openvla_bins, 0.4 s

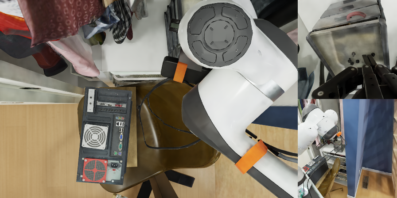R 119 -178 568, 13 -32 94, -97 -22 6, 5. Camera 731, 8 -2 -100

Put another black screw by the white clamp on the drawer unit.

128 128 128 128 128 128 57
